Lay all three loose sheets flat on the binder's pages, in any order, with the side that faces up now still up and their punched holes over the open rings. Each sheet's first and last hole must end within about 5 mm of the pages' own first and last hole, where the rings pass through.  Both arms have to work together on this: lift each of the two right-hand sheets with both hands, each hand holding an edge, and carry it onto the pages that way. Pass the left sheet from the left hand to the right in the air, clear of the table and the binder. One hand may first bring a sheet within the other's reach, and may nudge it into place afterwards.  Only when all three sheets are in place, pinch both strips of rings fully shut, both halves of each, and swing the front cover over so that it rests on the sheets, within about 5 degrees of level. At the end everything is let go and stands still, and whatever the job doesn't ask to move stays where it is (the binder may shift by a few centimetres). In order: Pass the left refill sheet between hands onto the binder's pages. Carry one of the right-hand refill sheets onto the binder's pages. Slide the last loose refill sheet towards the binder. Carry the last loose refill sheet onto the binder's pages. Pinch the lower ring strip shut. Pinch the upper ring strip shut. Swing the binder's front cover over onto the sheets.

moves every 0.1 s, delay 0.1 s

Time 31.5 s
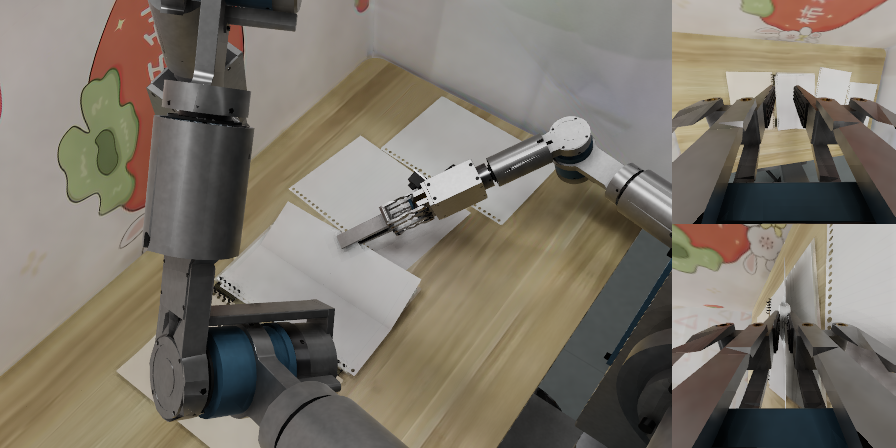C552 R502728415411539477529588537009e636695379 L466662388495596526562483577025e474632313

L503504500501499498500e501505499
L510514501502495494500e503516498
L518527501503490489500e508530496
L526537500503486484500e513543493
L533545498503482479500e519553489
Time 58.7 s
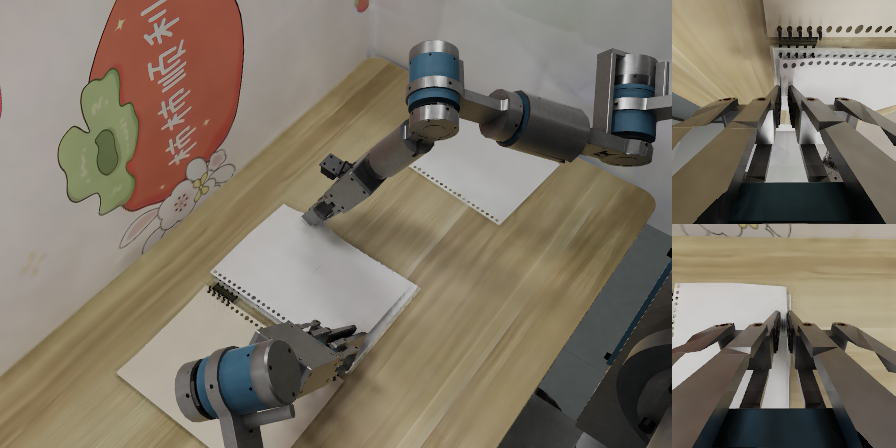C552 R490730429459586530560500580009e597680421 L507728375542572556420500561008e496691258

R502500499 L502500499
R502500498 L502500499
R502501498 L502500498
R501502499
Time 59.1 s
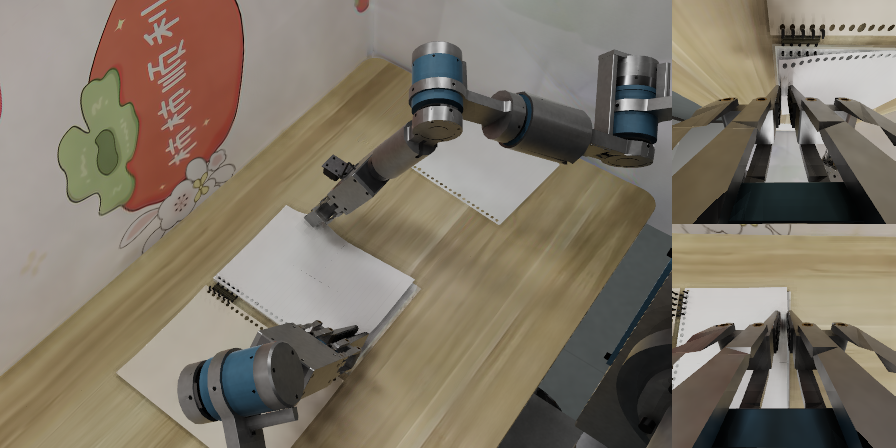C552 R491730429459586530560500580009e598680421 L508728375542571556420500561008e496692257

R501502500e500499505
Re500498506
hold
hold
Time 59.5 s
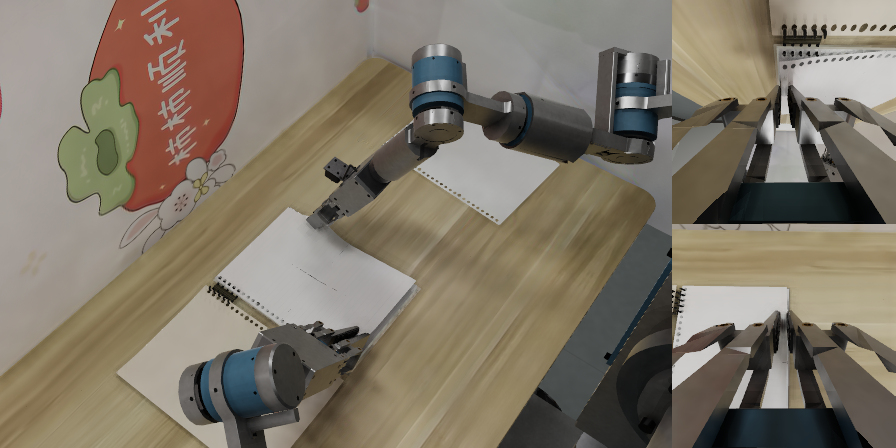C552 R492731428459586530560500580009e598680422 L508728375542571556420500561008e497692257

hold
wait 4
R500501500 L500501500
R500501500 L500502500
R501501500 L500503500
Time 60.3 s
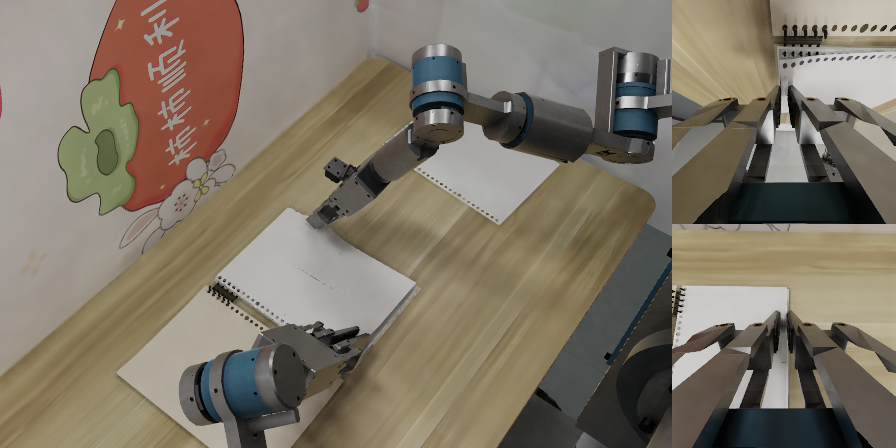C552 R492731428459586530560500580009e598680422 L508728374542571556420500560008e497692257

R501501500 L500503500
R500502500 L501502500
R500502499 L501502500
R501502499 L500503500
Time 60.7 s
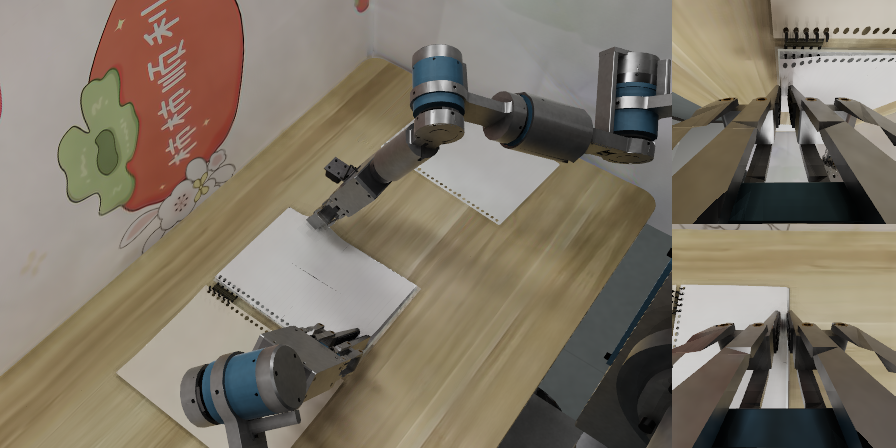C552 R492731428459586530560500580009e598680423 L508729374542572556420500560008e497692257

hold
hold
hold
hold
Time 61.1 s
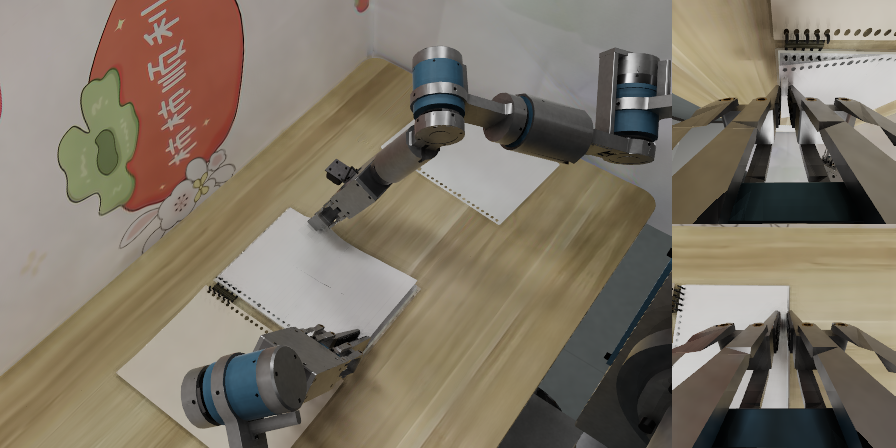C552 R492732428459586530560500580009e598680422 L508730374542572556420500561008e497692257

hold
R500500500500500500517 L500500500500500500517
R500500500500500500517 L500500500500500500517
R500500500500500500515 L500500500500500500514
hold
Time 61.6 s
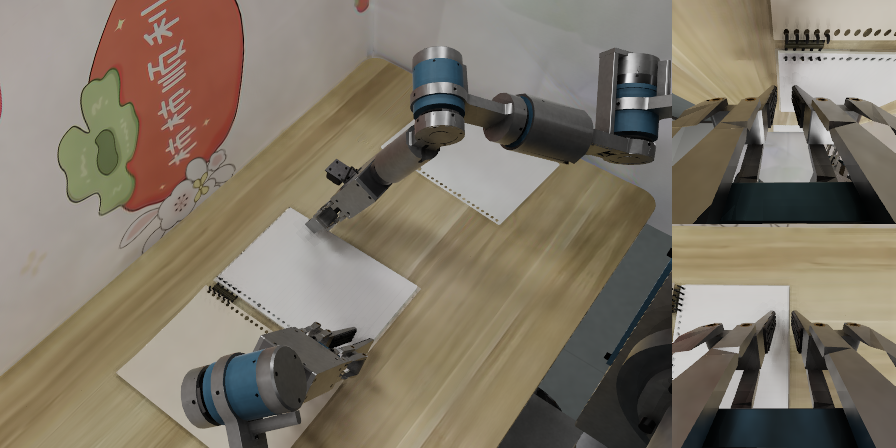C552 R492732428459586530560500580022e598680422 L508730374542572556420500561021e497692257

hold
hold
hold
hold
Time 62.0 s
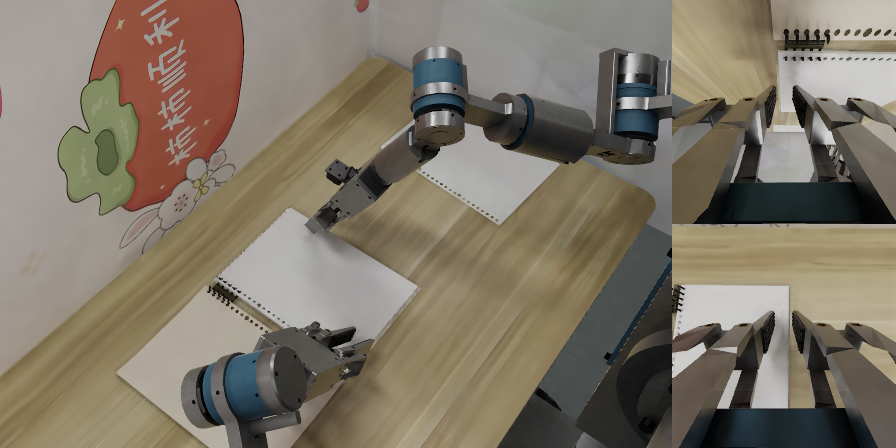C552 R492732428459586530560500580024e598680423 L508730374542572556420500561022e497692257

hold
R500492500 L500492500497500502500
R500484500 L500484500494501504500
R504476506 L498479495491501508500
R509470512 L497479488487501511500
R506482509 L498487493492501508500
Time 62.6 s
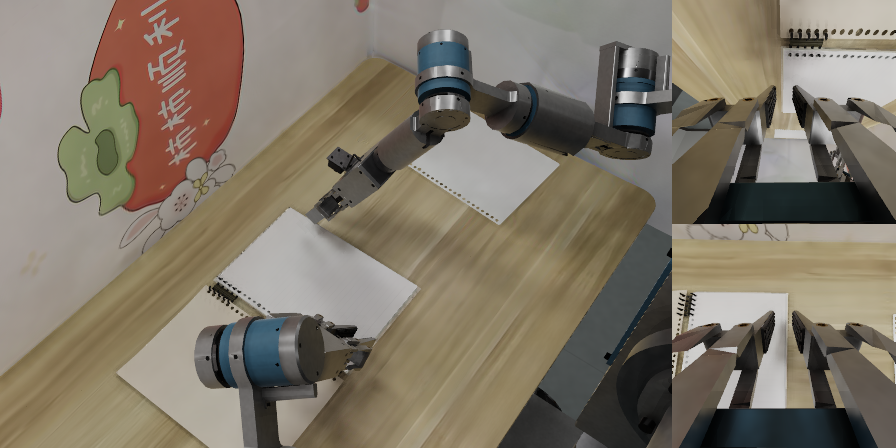C552 R493725430459586530560500580024e597679424 L508725372537581546420502561022e493689263

R501495503 L499496500499501503500e501499508
Le504502501
hold
hold
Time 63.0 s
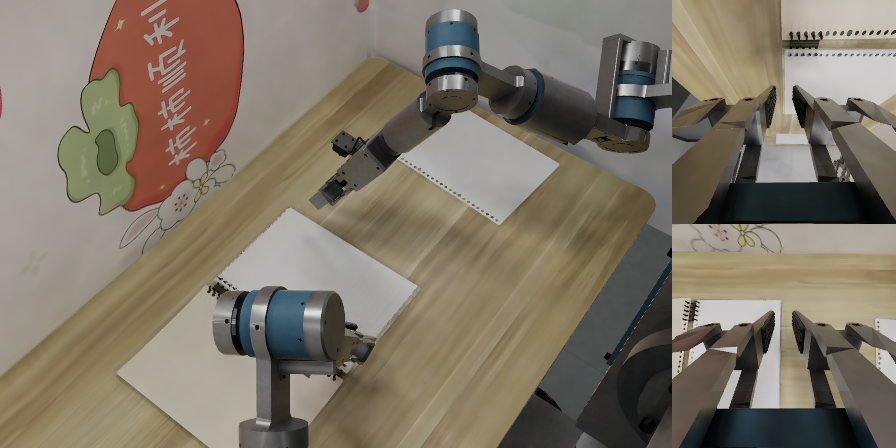C552 R494721431459586531560500580024e597678425 L508722371533584542421500562022e490687269

hold
R501499497499499500500e502503497
R502497490498496502500e508510488
R504495484496495504500e516519477
R511493486495495506500e523524466
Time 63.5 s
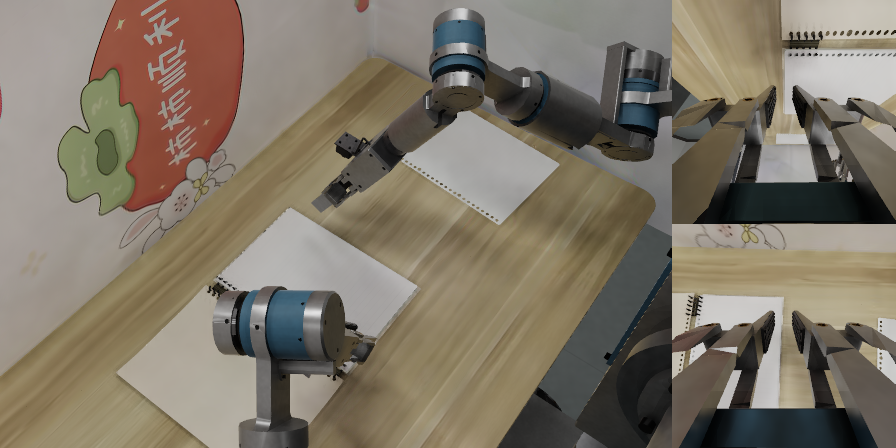C552 R495721429457586527557502582024e600681422 L508722371533584542421500562022e490687269

R520493497496497507500e530526458
R534498515497501505500e534525452
R550506532499505502500e536520449
R566516545500508499500e537515451
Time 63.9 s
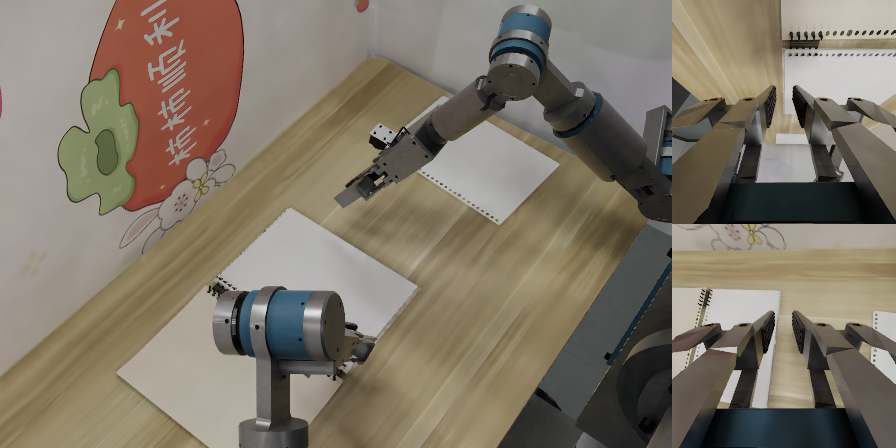C552 R506718432450583523553510584024e612690405 L508722371533584542421500562022e490687269

R578523549502510495500e536510455
R581526545503511492500e531505462
R571523533502509492500e524502470
R546515519501505495500e515501482
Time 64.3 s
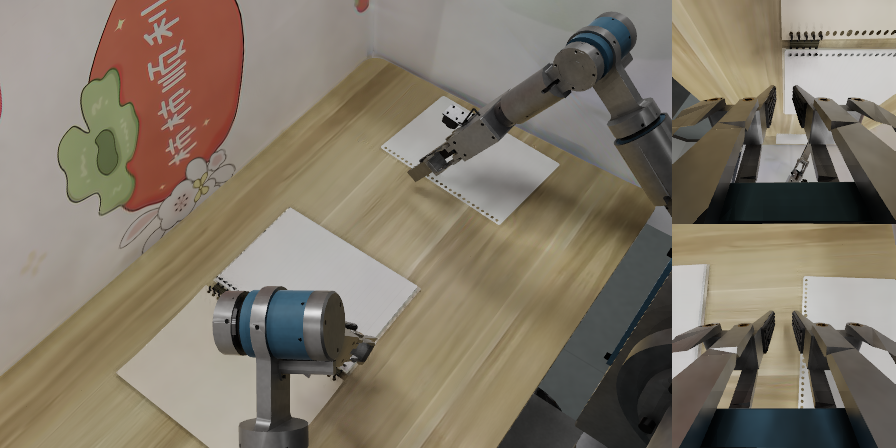C552 R537727451460586532564502577024e625695389 L508722371533584542421500562022e490687269

R518506506e507500493
R503501501
hold
hold
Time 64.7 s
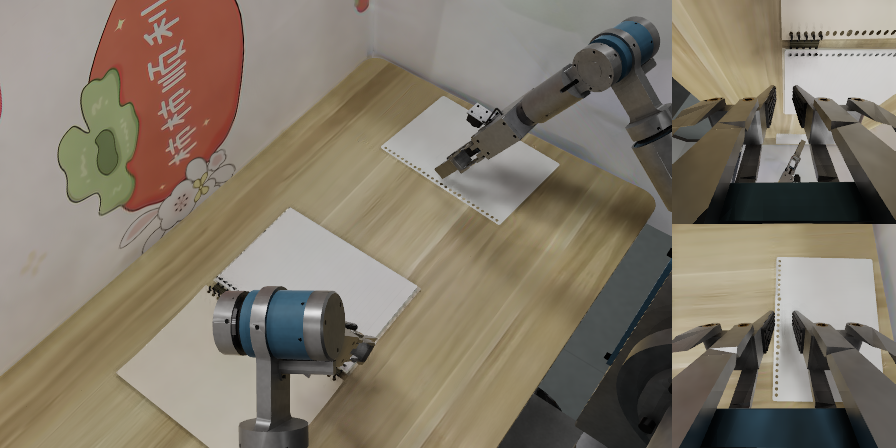C552 R545730455463587534567499575024e629695385 L508722371533584542421500562022e490687269

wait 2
R499507500e502500497
R496520501500502500500e506500494
R496523501e507501494
R498512501e503500498
R499502500
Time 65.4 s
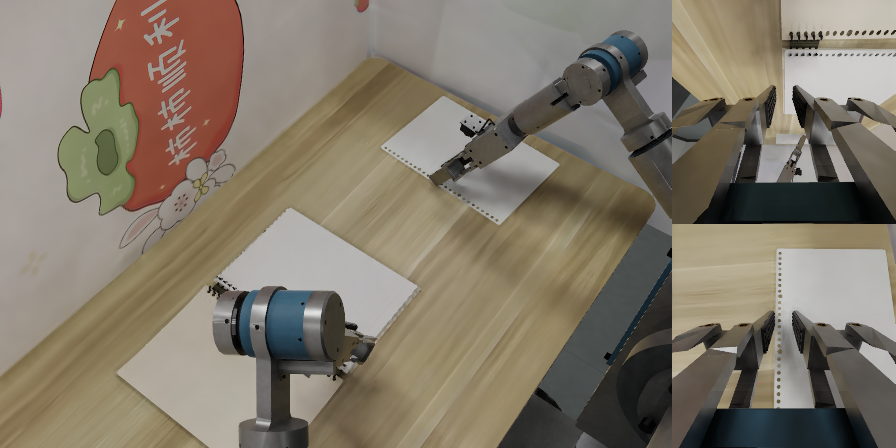C552 R544736455464587534568499574024e630695383 L508722371533584542421500562022e490687269

hold
hold
hold
R501500500500500500477
R500500500500500500477
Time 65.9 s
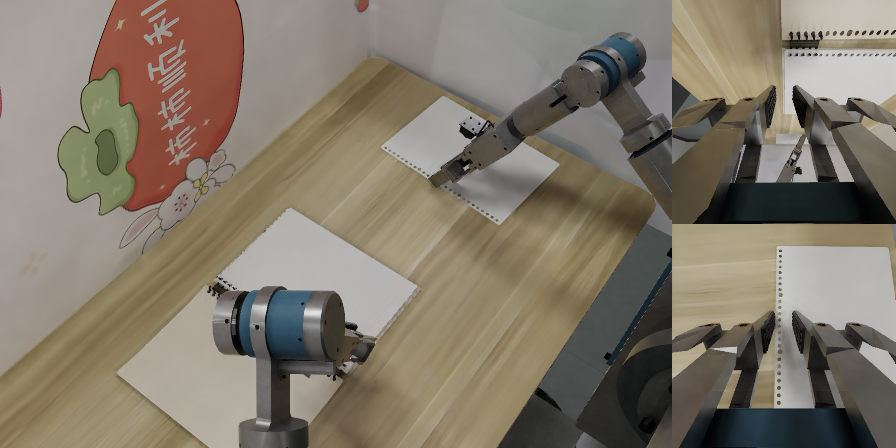C552 R544736455464587534568499574018e630695383 L508722371533584542421500562022e490687269

R500500500500500500488
R500500500500500500494
R500501500500500500494
R500500500500500500494
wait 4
R492500493e498500501
R472499475498498501494e491499503
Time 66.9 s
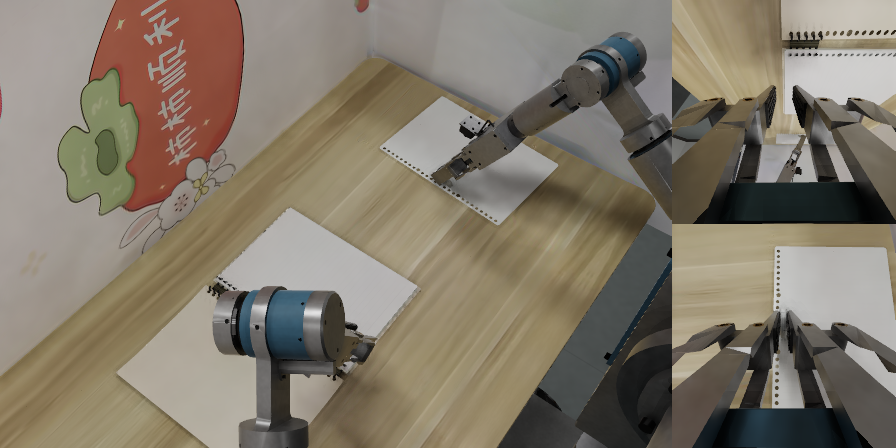C552 R543736455464587534568499573008e630695383 L508722371533584542421500562022e490687269

R452498456497496501493e483498506
R444497446499495501494e479497507
R449496446502495500494e479496508
R462497456503497499494e481496508
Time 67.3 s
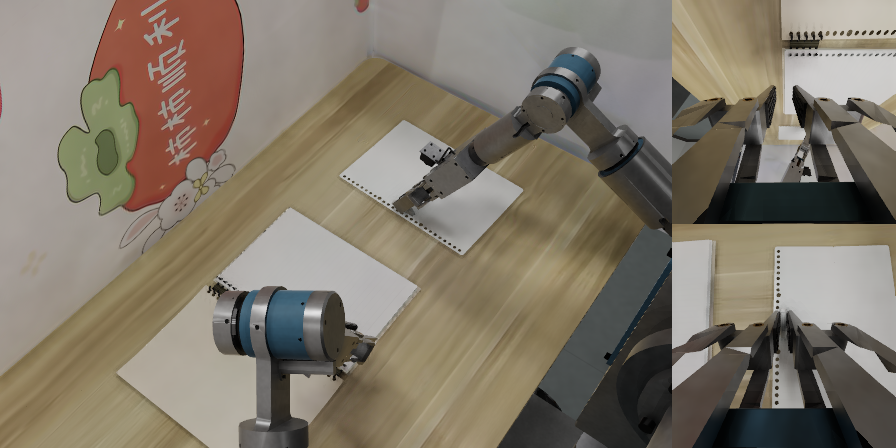C552 R524735437460587531564502576008e624694385 L508722371533584542421500562022e490687269

R478498474502498499494e487497505
R492499491e495499502
R498499499
hold
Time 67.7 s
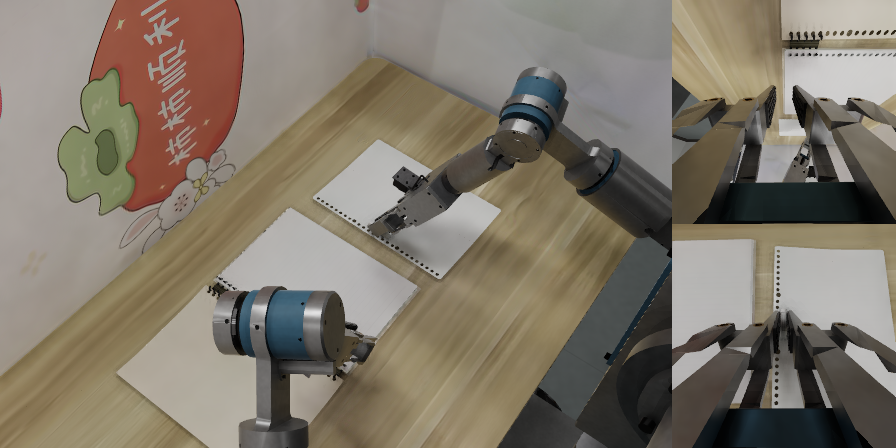C552 R516735427460586531563500578008e619693387 L508722371533584542421500562022e490687269

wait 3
R500500499500500500519
R500500500500500500519
R500500500500500500517
hold
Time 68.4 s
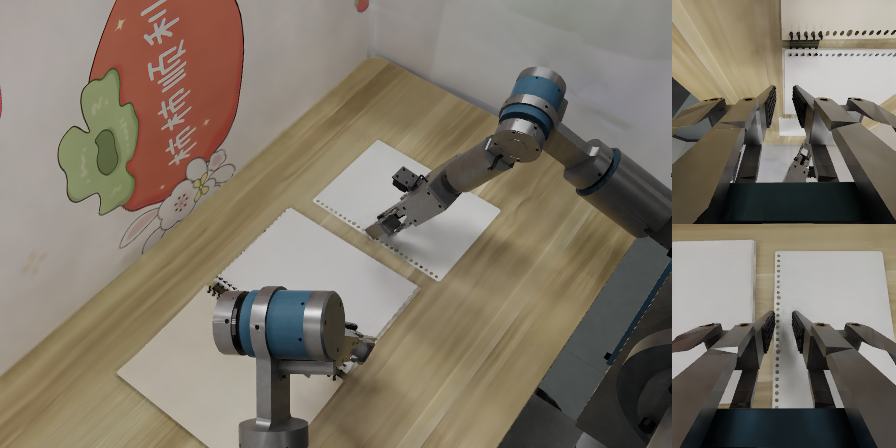C552 R516734427460586531563500578024e619693387 L508722371533584542421500562022e490687269

hold
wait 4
R500490500
R500480500
R507471510e492500524
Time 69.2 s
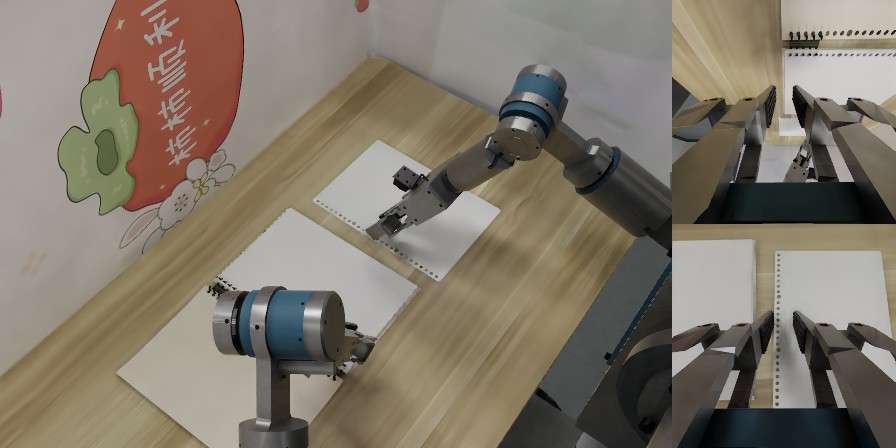C552 R516732427461587531563500578026e618693388 L508722371533584542421500562022e490687269

R515466520e493501534
R511479516
R503495505
hold
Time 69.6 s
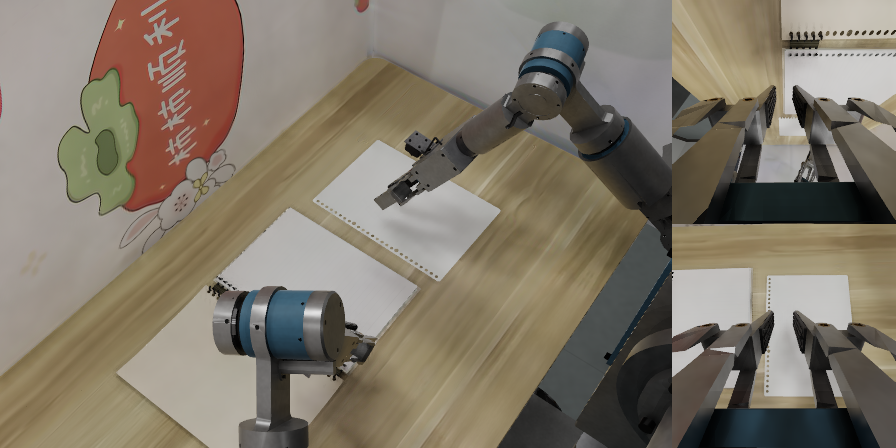C552 R519721432460586532563501578026e615692396 L508722371533584542421500562022e490687269

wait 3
R500500508e500500500
R502501528e499499500
R507504552500500501500e499498499
R514509568e499498500
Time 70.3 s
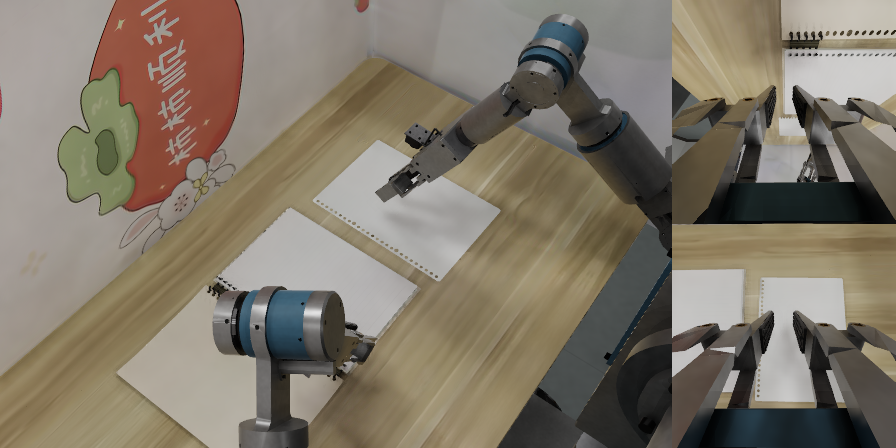C552 R520722439460586531562500579026e615692396 L508722371533584542421500562022e490687269

R523514571e498497501
R526515561e497497502
R520511539500501499500e498498502
R508505515e498499502
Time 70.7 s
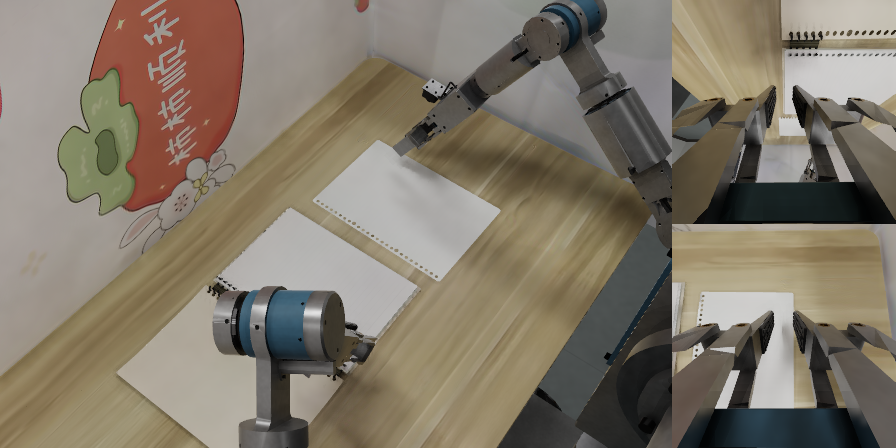C552 R529727466461586532562500578026e615691396 L508722371533584542421500562022e490687269

R501501503
hold
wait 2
L507503509501500499500e507503505
L526509533503499496500e526509519
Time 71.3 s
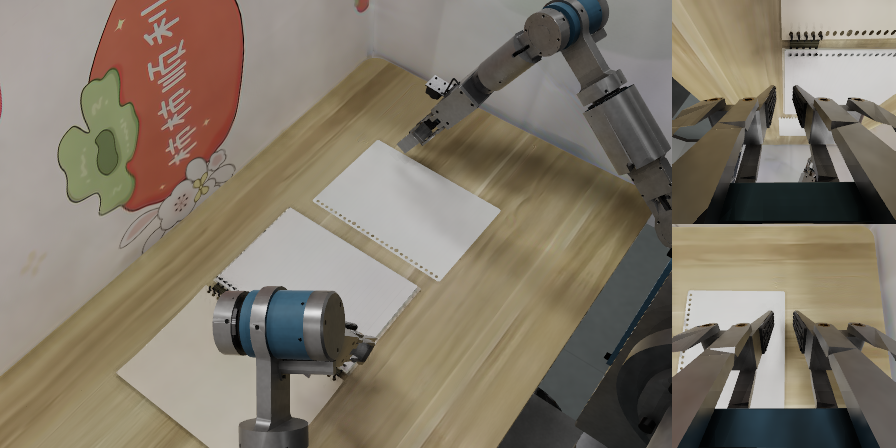C552 R531728468461587531562500578026e614691396 L509722372533584543421500562022e493688270

L550514560506499493500e548513535
L569513575509501492500e564511544
L575507575509501493500e567504544
L567500563507501495500e558497538
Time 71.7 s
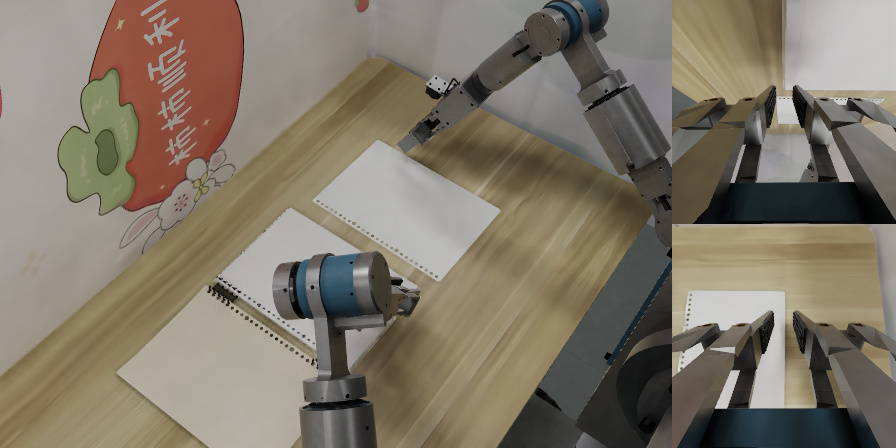C552 R531728468461587531562500578026e614691396 L529727397540576551421501561022e510691283

L545496540505501497500e538495525
L518497515e516498509
L503499503
hold
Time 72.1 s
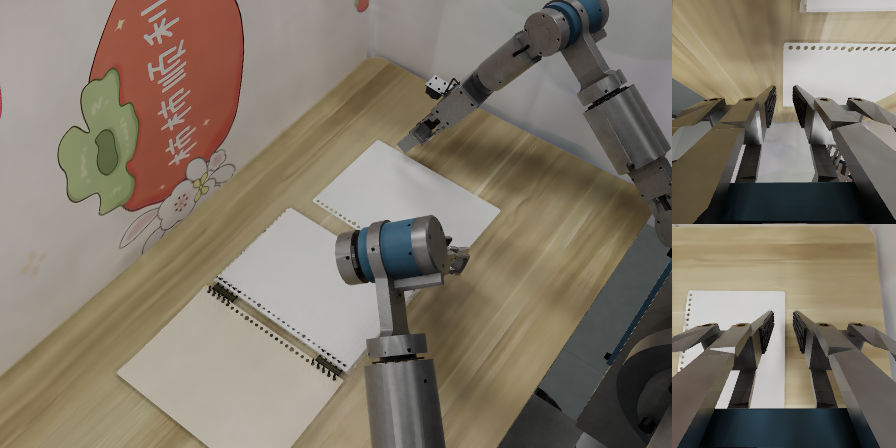C552 R531728468461587531562500578026e614691396 L545726411544572555422500563022e524690292

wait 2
L500510501e501501499
L499527502500502500500e503502497
L498531501e503502497
L499516500e501501498
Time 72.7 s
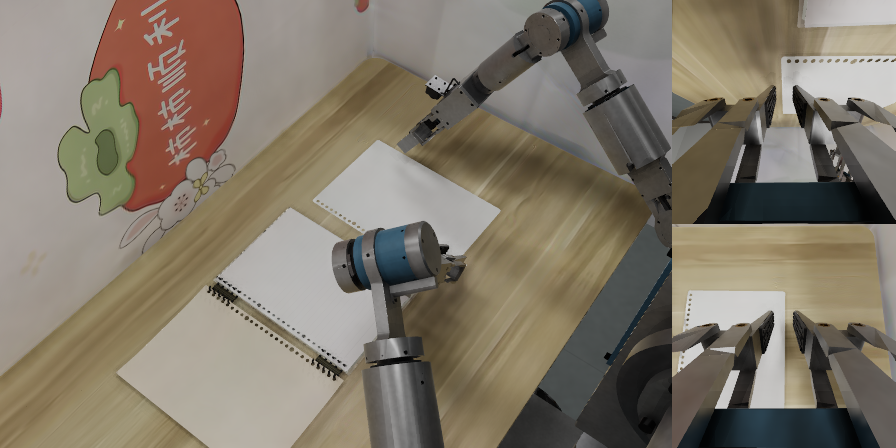C552 R531728468461587531562500578026e614691396 L544734411544572554423499564022e525691292

L500503500
hold
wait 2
R500508500e503501497
R499524499e509503492
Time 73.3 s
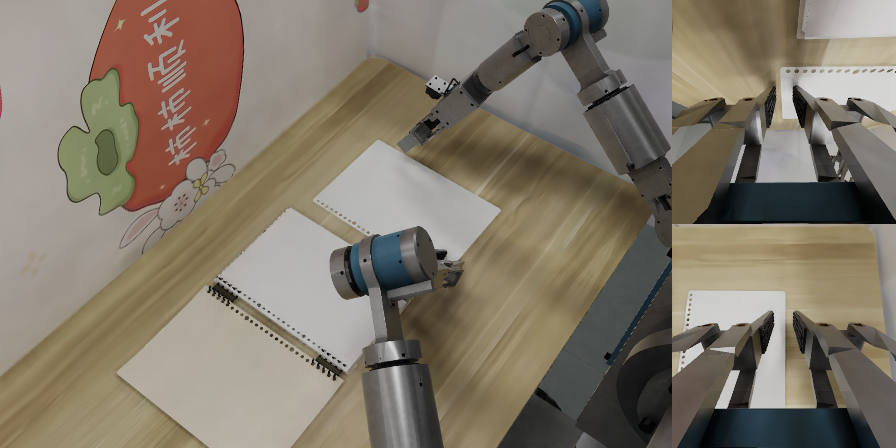C552 R530729468461586532562499578026e615691396 L544736412544572554423500564022e525691291

R499528499e511504491
R500515499e506502496
R501504500
R501501500
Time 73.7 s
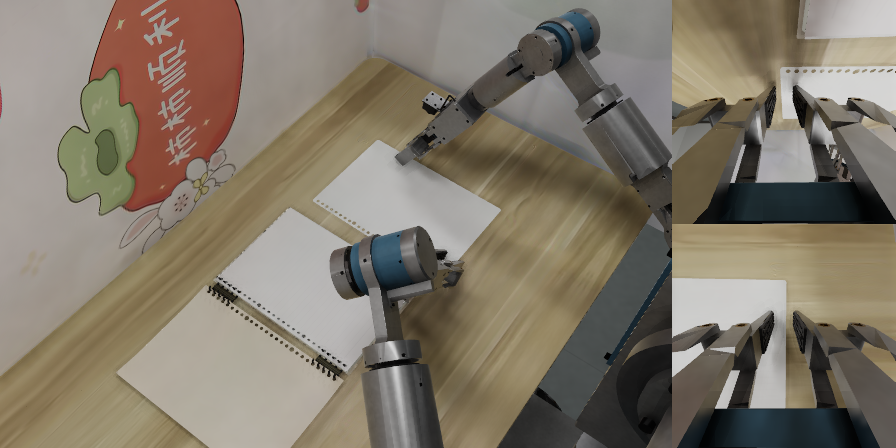C552 R530736468461587532562499578026e617692394 L544736412544572554423500564022e525691291

hold
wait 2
R500500500500501500475 L500500500500500500478
R500500500500501500475 L500500500500500500478
R500500500500500500486 L500500500500500500488
